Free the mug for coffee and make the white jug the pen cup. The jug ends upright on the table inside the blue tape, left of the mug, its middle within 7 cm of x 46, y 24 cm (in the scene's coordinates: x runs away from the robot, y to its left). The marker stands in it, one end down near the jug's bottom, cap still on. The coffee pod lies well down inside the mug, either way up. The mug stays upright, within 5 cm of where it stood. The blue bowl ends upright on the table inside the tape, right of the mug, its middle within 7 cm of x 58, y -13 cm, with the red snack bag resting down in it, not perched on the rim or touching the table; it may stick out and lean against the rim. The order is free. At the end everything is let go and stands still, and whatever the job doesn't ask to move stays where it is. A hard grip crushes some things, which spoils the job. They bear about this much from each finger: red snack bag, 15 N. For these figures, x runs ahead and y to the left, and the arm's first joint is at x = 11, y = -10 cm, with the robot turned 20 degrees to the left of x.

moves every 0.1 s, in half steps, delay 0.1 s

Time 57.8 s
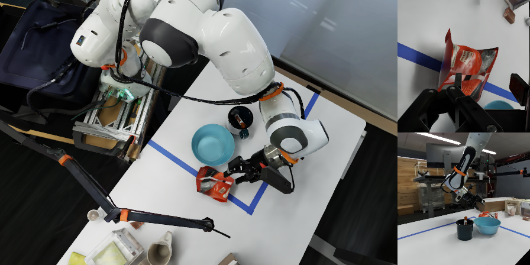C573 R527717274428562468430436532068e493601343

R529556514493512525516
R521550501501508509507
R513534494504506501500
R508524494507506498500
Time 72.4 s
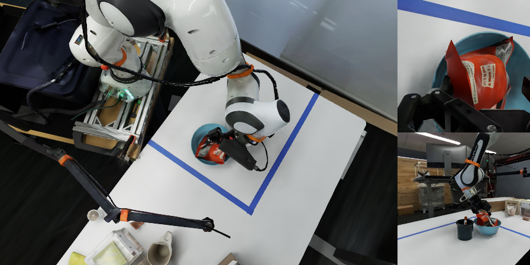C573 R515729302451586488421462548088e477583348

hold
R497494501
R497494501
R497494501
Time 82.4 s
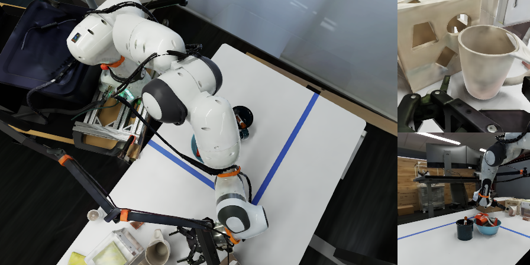C573 R474731213413538469466500594088e490632319

R496500505
R496500505
R496500505
R496500505
R496500505
R497500503
hold
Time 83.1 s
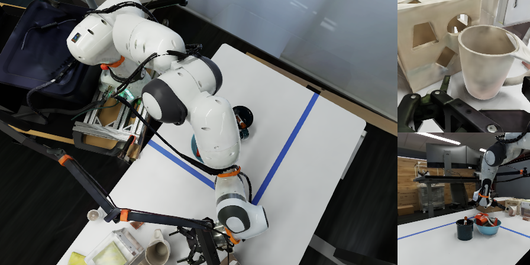C573 R474731213413538469466500594088e490632319

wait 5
R479508493501504498500
R457518485501510498500
R437528480501510498500
R426534474498508499500
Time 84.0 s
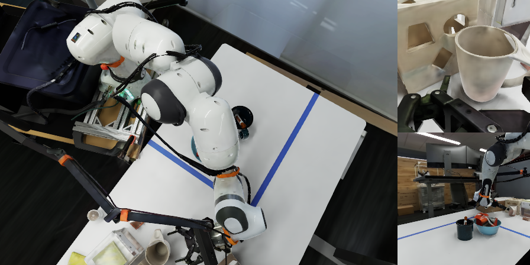C573 R471732214413539471468499595088e489632318

R435536473
R449534476
R472526482
R490518486
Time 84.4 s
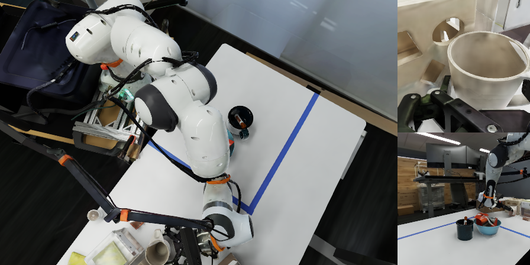C573 R461735211412540475472499596088e486633315

R500512489
R502508488
R502508488
R501506490
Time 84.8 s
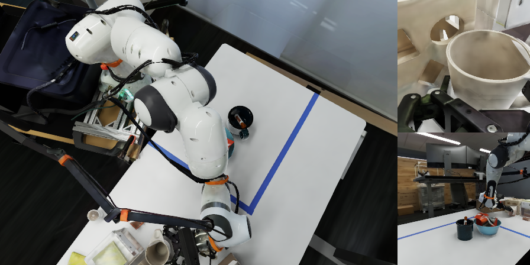C573 R461736211412540474472499596088e486634315

R500504489
R501500490
R503498491
R505498493
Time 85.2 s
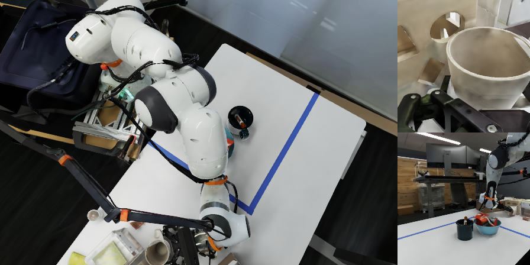C573 R460737210412539473471500596088e486635315

R504498495
hold
hold
hold
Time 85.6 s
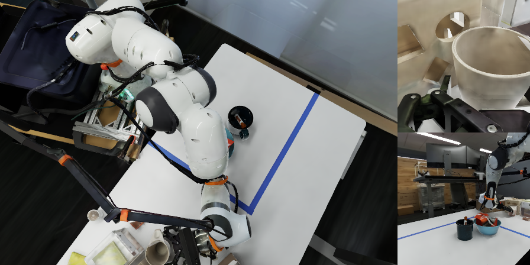C573 R461737209412539472470501595088e486635315

R497498503
R497498503
R499498504
R499498504
R499498504
R499498504
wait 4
R499500502503500499460
R499500502503500499460
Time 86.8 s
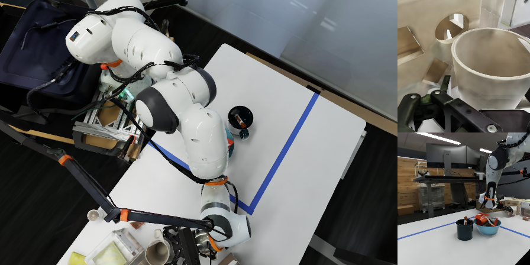C573 R461737210412538473471501596087e486636315

R501500503503500499460
R501500503503500499460
R501500503503500499460
R501500503503500499460
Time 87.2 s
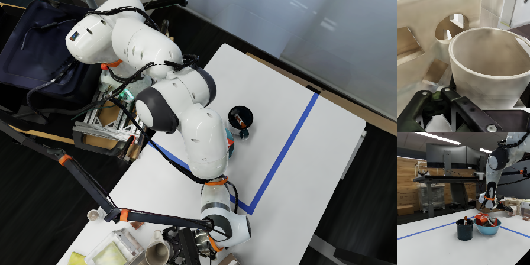C573 R461737210412538473471501596073e486636315

R501500503503500499460
hold
hold
hold
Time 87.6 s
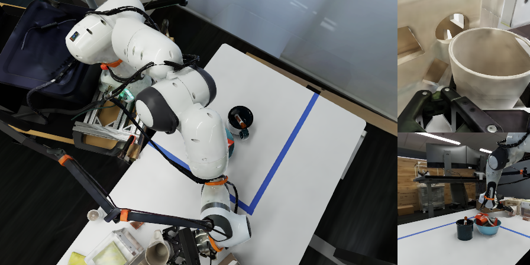C573 R461737210412538473470500596073e486635315

hold
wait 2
R501466509
R507432515
R537404547500488500490
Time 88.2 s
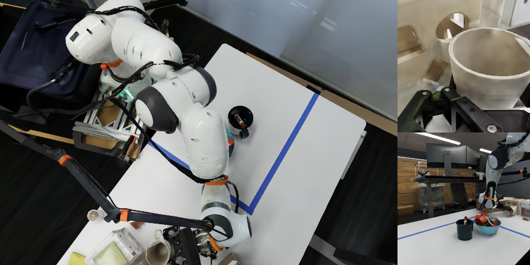C573 R461736210412539473470500596073e486633316

R565384576499478502490
R592388608499466502490
R604398632498460499490
R603410642496458499490
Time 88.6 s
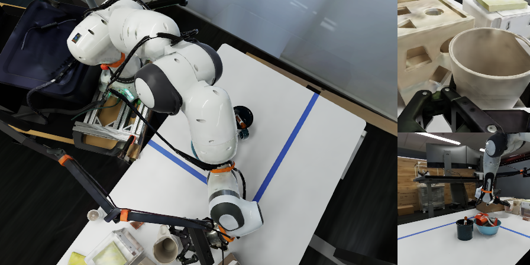C573 R472722217415539465461498592073e489619324

R594418643497458497490
R583426643498462495490
R576430641496464494490
R571436641496468492490
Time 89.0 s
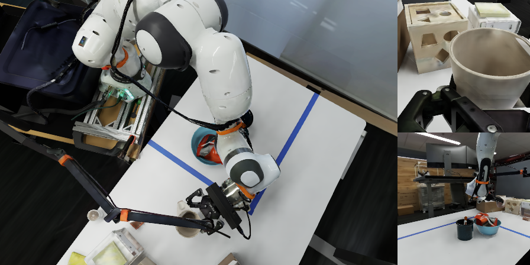C573 R490710238424538447442497582073e491600341

R571438643496472494490
R567442648496476494490
R564442650495478496490
R562446649493480495490
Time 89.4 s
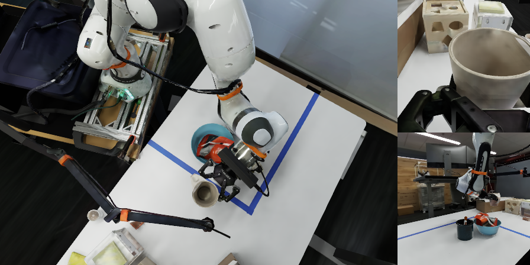C573 R503703260433540437430497572073e487588354

R561448648492482497490
R556454649492486497490
R555460653493490495490
R552464654495494496490
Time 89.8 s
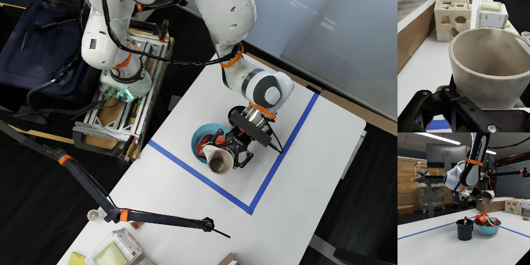C573 R515697284441539429422497563073e482581365

R552468654495494496490
R555470653495494496490
R557472653495496496490
R559476652495496496490
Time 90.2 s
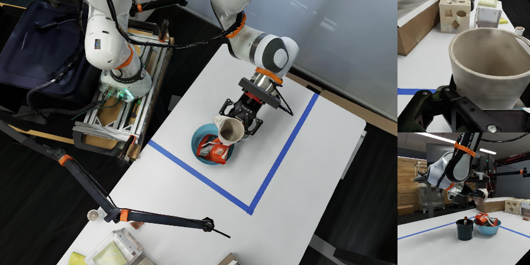C573 R524693309446539425418497557073e480578373

R566480652496496494490
R569490653496494494490
R571498654493494495490
R571516656492494497490
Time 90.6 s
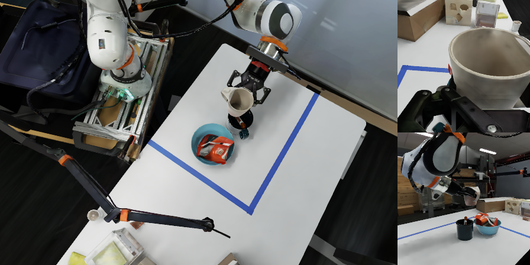C573 R533689333452541422414497551073e480579381

R571532656492494497490
R567558653492492497490
R567576648492490497490
R559604635492488497490
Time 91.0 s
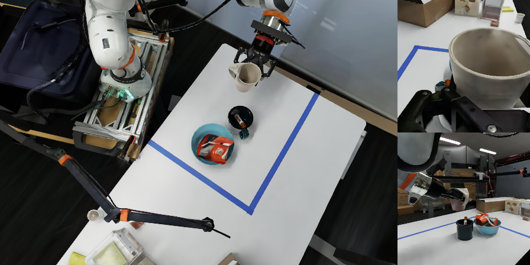C573 R541692357460541418410498543073e484583389

R551624626492488497490
R545642615492488499490
R543652608492486497490
R544658592493488495490
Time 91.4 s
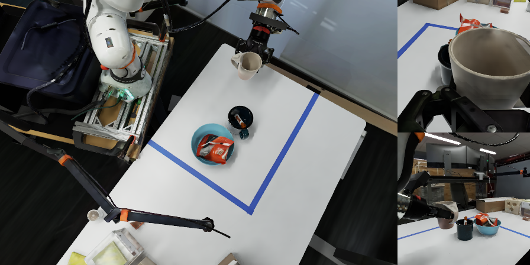C573 R547707377469541414406497533073e492595399

R547660578494488494490
R544640551494494494490
R539620528494498494490
R534590512494502494490
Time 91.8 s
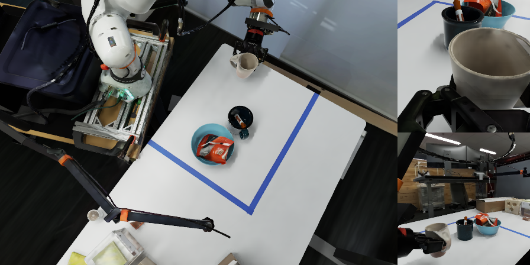C573 R549726389474540412404496526073e499610407

R532568505494502492490
R528544499494502492490
R524528498493502491490
R521520495493502491490
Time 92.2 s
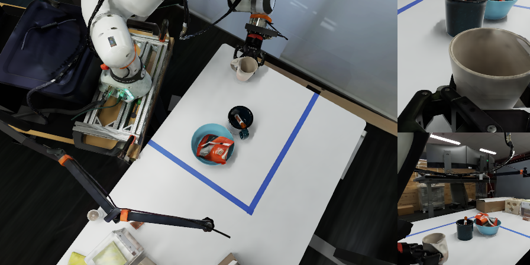C573 R551735391474540412404495527073e502618409

R517516493493502491490
R515514493493502491490
R513514492493502491490
R511514493494500494490
